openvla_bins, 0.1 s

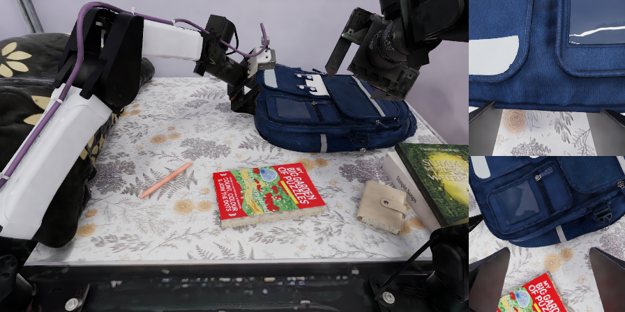R 229 -142 531, 11 -12 99, 90 43 -5, 87. L 57 -162 781, 79 29 53, 1 87 -49, 87. Camera 437, 1 -76 -65

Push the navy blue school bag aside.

128 128 128 128 128 128 255 128 128 128 128 128 128 255
